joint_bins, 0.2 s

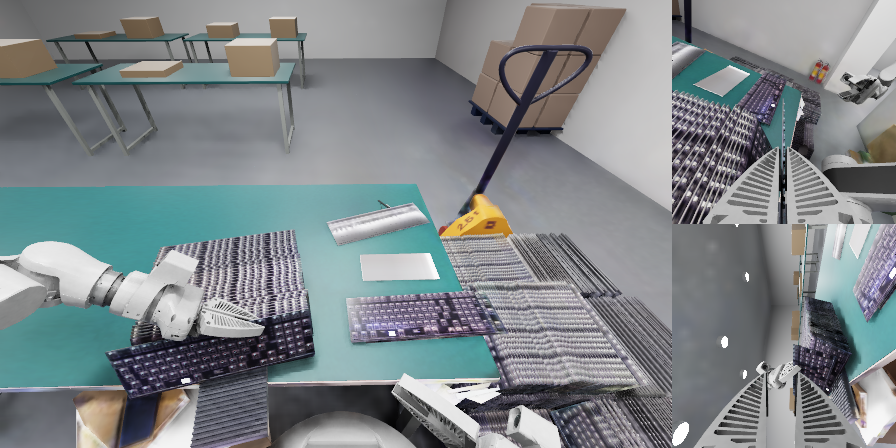R joints -116 -65 -11 -116 107 -1 58, 209 -88 192, 61 78 9, 6 7 -100, 37. L joints 81 71 -13 -109 -45 19 -70, 329 182 163, 2 -85 -53, -92 -23 33, 6. Base. Camera 59 23 675, 75 0 -66, 1 -100 0

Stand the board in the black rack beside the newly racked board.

128 128 128 128 128 128 128 81 127 127 132 129 133 120 129 0 128 128 128
